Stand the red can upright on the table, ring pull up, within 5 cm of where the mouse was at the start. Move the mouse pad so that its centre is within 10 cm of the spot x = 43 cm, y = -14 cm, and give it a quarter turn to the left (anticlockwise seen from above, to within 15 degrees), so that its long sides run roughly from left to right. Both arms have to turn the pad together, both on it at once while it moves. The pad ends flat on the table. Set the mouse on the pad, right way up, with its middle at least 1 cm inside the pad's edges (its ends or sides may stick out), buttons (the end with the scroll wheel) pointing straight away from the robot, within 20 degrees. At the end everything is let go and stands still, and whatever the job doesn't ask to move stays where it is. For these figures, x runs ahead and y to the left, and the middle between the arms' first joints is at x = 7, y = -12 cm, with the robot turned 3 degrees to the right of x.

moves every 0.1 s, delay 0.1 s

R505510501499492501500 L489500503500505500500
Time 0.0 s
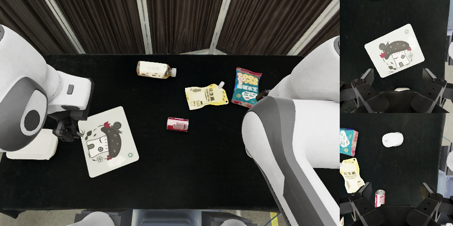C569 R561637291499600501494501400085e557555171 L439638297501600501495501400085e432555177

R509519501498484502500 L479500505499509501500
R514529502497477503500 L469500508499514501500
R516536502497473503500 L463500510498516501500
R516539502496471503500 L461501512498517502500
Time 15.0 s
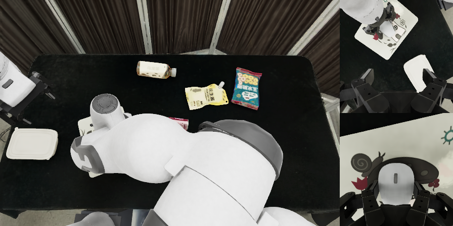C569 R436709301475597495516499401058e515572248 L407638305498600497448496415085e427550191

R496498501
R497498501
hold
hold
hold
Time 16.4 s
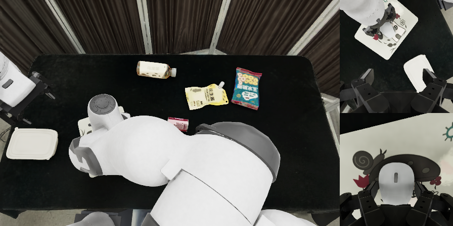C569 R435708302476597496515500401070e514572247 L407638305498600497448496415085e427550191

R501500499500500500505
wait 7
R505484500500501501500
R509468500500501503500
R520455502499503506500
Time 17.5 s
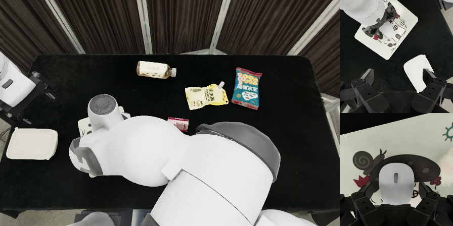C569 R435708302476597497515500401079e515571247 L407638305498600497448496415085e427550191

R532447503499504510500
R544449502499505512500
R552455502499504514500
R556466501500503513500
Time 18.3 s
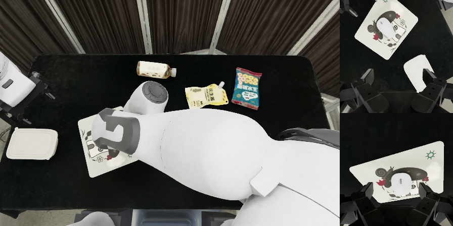C569 R457689307456590499503501400079e535557241 L407638305498600497448496415085e427550191

R533493499501501509500
R536494500501501510500
R538495501500501511500
R530493499500500511500
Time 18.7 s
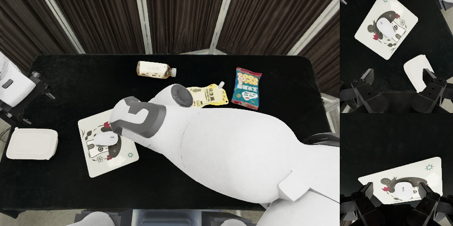C569 R469690308451587503499502400079e540555239 L407638305498600497448496415085e427550191

R533493500500500512500
R534492501501500512500
R528491501501500512500
R532491503501500512500
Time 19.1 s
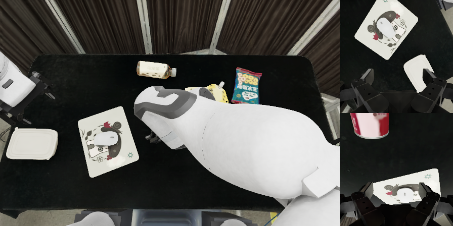C569 R481691309445583504495501400079e544554239 L407638305498600497448496415085e427550191

R534491504501501513500
R528490504502501512500
R531491505502501513500
R533490506502502514500
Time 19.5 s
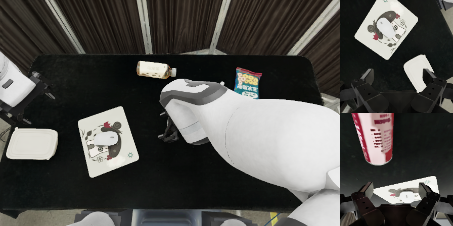C569 R493692310439579505492500400079e548553239 L407638305498600497448496415085e427550191

R527490505503501513500
R530490507503502513505
R528490507503502513505
R526490507503502513500
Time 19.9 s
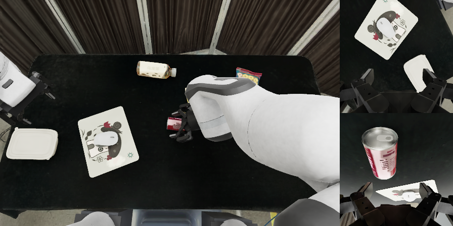C569 R504693311433574506489499401083e552553240 L407638305498600497448496415085e427550191

R516490507504501511500
R513491507504501510500
R509491506504500509500
R508492506504500509500
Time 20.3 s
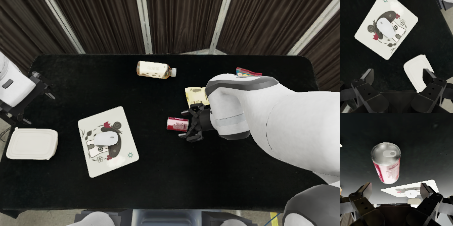C569 R512693312428569508486498401085e556553240 L407638305498600497448496415085e427550191

R508493507504500508500
R507494507503500508500
R506494507503499507500
R505494507503499507500
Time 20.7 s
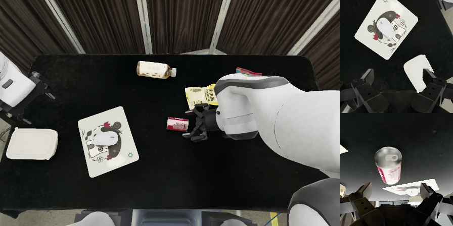C569 R515692312426567510485498401085e557553241 L407638305498600497448496415085e427550191

R506494507504499507500
R505494507504499507500
R503494507504498506500
R500494506504498505500
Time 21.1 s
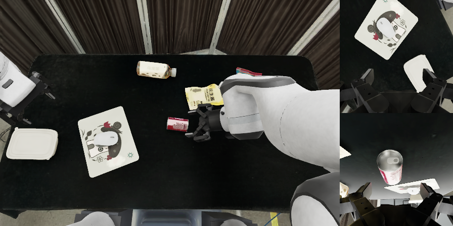C569 R518692313425565511483497401085e558553241 L407638305498600497448496415085e427550191

R498494506503498505500
R496493506503497504500
R496493506503498504500
R496493507503498504500
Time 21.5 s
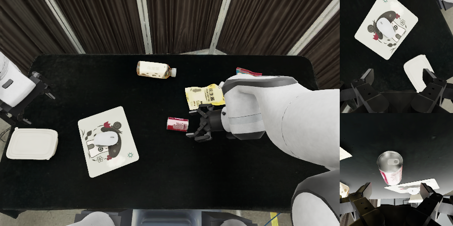C569 R518693312424565511484497401085e559554242 L407638305498600497448496415085e427550191

R497494507503498504500
R499496507503499503500
R500498505
R500501503
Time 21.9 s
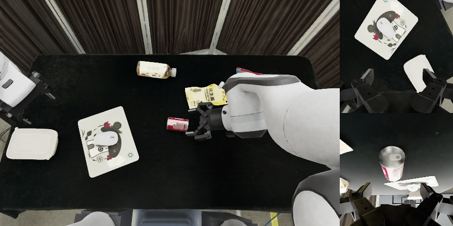C569 R518691314422562511486499401085e559554242 L407638305498600497448496415085e427550191

hold
hold
hold
hold
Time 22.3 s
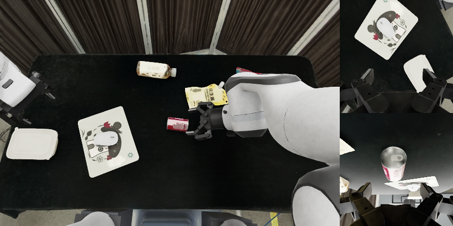C569 R518691314422561511486500401085e559554243 L407638305498600497448496415085e427550191

hold
hold
R491511502
R485521503
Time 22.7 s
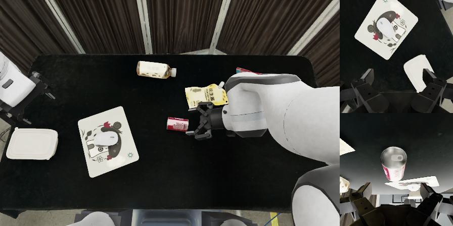C569 R518691314422561511485500401085e559554243 L407638305498600497448496415085e427550191

R483524503
R483529502
R486529503
R489528504500500497500
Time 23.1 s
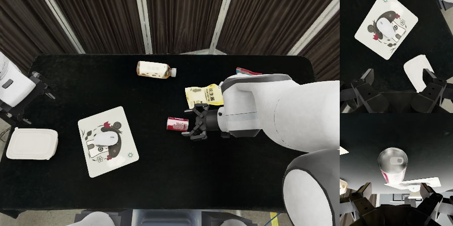C569 R514696315420559512485500401085e559557248 L407638305498600497448496415085e427550191

R492522504500500496500
R494519503500500496500
R496516503500499496500
R496515502500499496500
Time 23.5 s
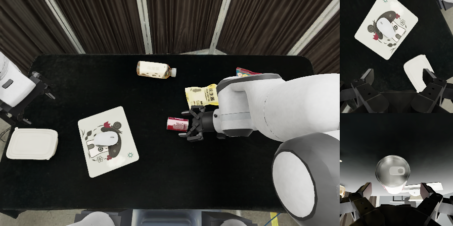C569 R511701315420559512485499401085e559560253 L407638305498600497448496415085e427550191

R496515502500500496500
R496515502500500496500
R496515501500500497500
R496514501500500497500
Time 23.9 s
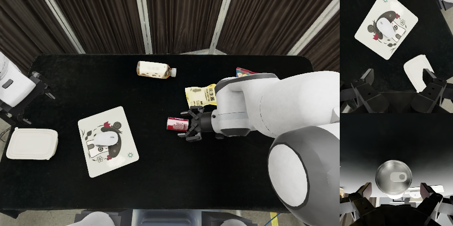C569 R511704316420559512485500401085e558562256 L407638305498600497448496415085e427550191

R497511501500500496500
R498508500500500496500
R498506500500499496460
R499504500500499496460
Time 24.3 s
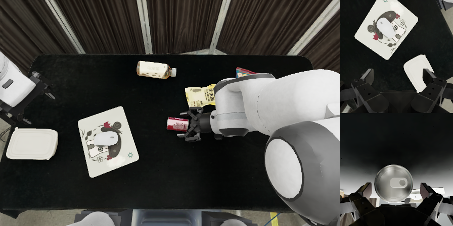C569 R510706316420559512485500401082e558563258 L407638305498600497448496415085e427550191

R499504500500499496460
R499504499499500497460
R499503499499500498460
R500501499499500499460
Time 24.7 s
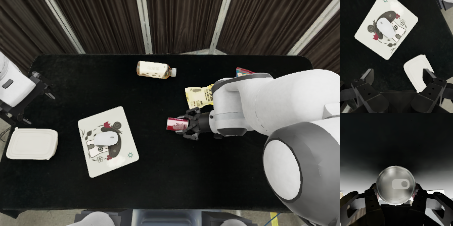C569 R510707316422561512486501401051e558563258 L407638305498600497448496415085e427550191

R500502499499500499460
R500502499499500499460
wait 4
R501502499
R501502499
hold
R501502499
R501502499
R501502499
R501502499
R501502499
R504486498499500494490
R507471497499499489490
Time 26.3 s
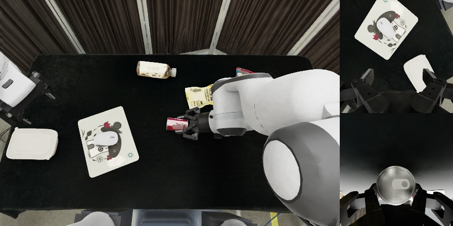C569 R510707316422561512486501401051e557563257 L407638305498600497448496415085e427550191

R515460495499498482490
R520450491499497477490
R526447487500497475490
R530448482500497474490
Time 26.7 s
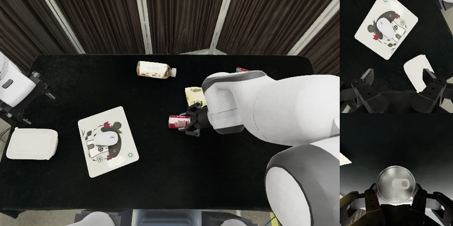C569 R513701318434574509489502401051e555558249 L407638305498600497448496415085e427550191

R536456478500498474490
R541465476500498474490
R548475474500498474490
R552482473499498474490
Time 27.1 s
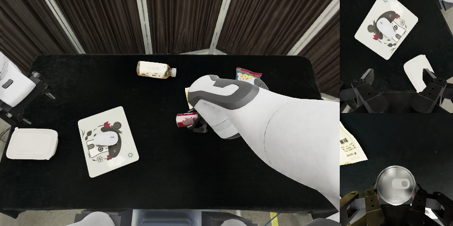C569 R522690316456590507494505400051e554551233 L407638305498600497448496415085e427550191

R540488476499500482490
R543491477499500483490
R549492477499500481490
R543494480499500484490
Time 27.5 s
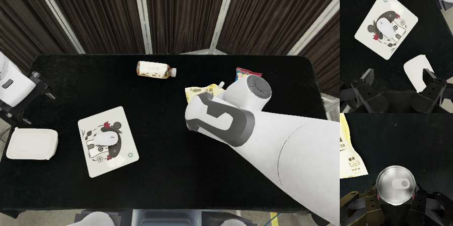C569 R533687312476597506499506400051e555548225 L407638305498600497448496415085e427550191

R546493479499500482490
R549493478500500479490
R541494480500500482490
R545493478500500481490
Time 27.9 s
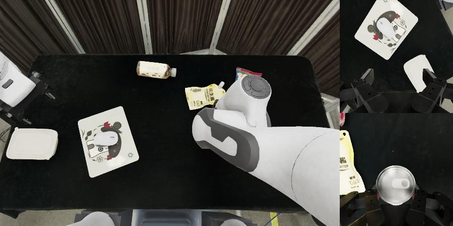C569 R544687309494600505502506400051e555547220 L407638305498600497448496415085e427550191

R549493477500500479490
R543494479499500482490
R548494477499501480490
R552493476498501478490
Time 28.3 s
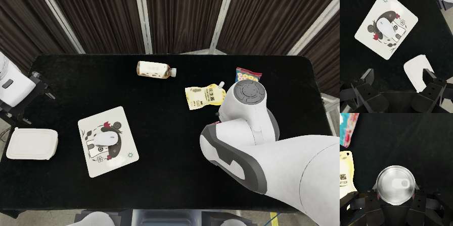C569 R554686307510599507506506400051e555547217 L407638305498600497448496415085e427550191

R546493477498501480490
R551492476498501478490
R555491476499501476490
R549491478499501479490
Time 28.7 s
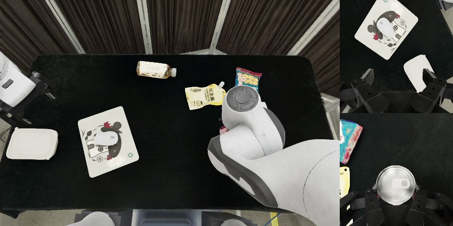C569 R563686304526596507509505401051e554547216 L407638305498600497448496415085e427550191

R553491477499501477490
R557491476499501474490
R549491479499502478490
R547498480499502479490
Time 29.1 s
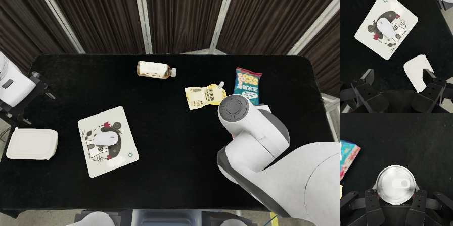C569 R574686301543590508513503401051e553547215 L407638305498600497448496415085e427550191

R546503481500501479490
R543513483500502482490
R537520484499503488490
R530519487498504492490
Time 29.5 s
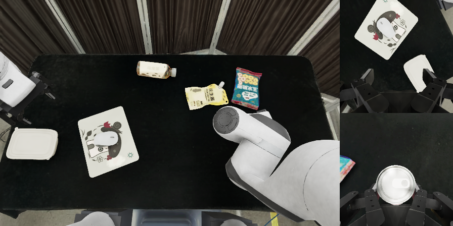C569 R582688298556582510515502401051e554547218 L407638305498600497448496415085e427550191

R525518491498503494490
R521514495499503494490
R519510498500503494490
R519508499500503494490
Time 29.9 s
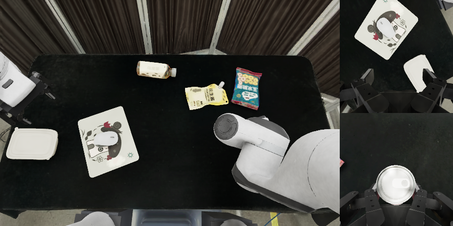C569 R584695295556582509514501401051e558548225 L407638305498600497448496415085e427550191

R519506499500503494490
R520505499500503493490
R520503499500502493490
R520503498500502494490
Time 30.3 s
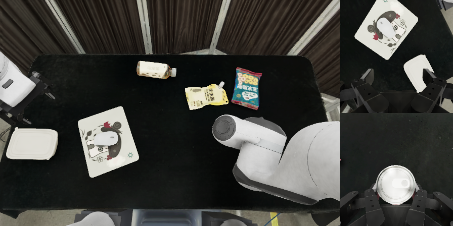C569 R584698296556582508514500401051e560549229 L407638305498600497448496415085e427550191

R520503498500502494490
R520503498500503494490
R521500498500503494490
R520500497500503494490
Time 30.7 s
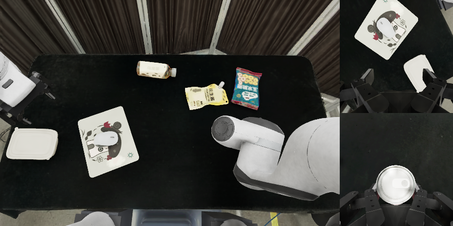C569 R584700296557582509514501401051e562550232 L407638305498600497448496415085e427550191

R519500496500502494490
R519500496500502494490
R519500495499502495490
R518500495499503495490
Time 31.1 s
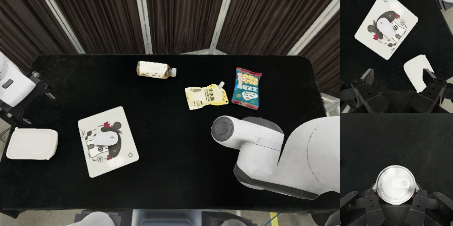C569 R585700296557581509514501401051e562550232 L407638305498600497448496415085e427550191

R518500495499503495490
R516499496500502496490
R512499498500501497490
R507499498
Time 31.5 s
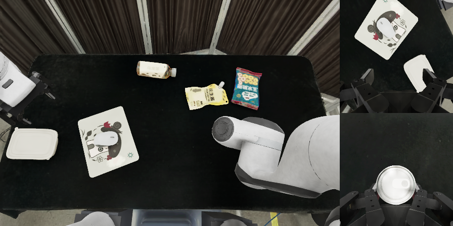C569 R588700295560580508513500401051e563550233 L407638305498600497448496415085e427550191

R503499499
hold
hold
hold
R499499500500500500534
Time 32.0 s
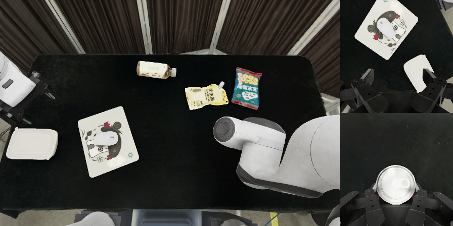C569 R589700295561579507512500401051e563551233 L407638305498600497448496415085e427550191

R499499500500500500534
R499499500500500500534
R499499500500500500526
R499499500500500500516
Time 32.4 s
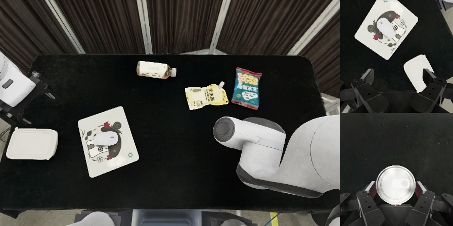C569 R589700295561579507512500401073e563551233 L407638305498600497448496415085e427550191

R499499500500500500507
hold
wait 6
R496485499
R491470499
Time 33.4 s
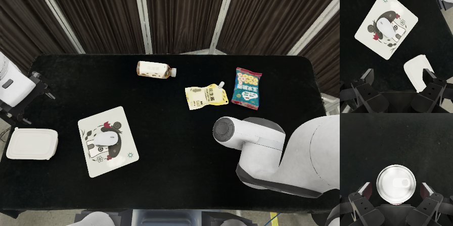C569 R589700295561579507512500401085e563550233 L407638305498600497448496415085e427550191

R490467499
R486458498499492500500
R483455495497487502500
R485462492496486502500
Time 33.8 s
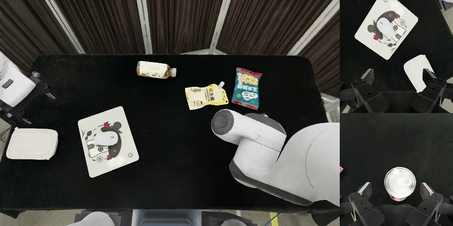C569 R586692297560580506512498401085e557548225 L407638305498600497448496415085e427550191

R478464493496483503500
R471468493495480503500
R473477494495482504500
R468484496495481504494
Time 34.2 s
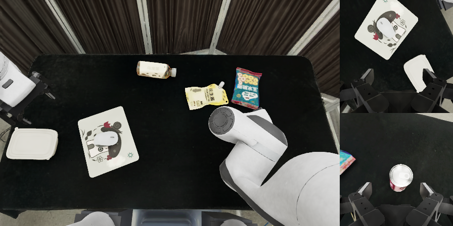C569 R579682296557582510526494404085e550547210 L407638305498600497448496415085e427550191

R464492497495481504494
R468498497495484504500
R464501498495484504500
R461503499494483504500
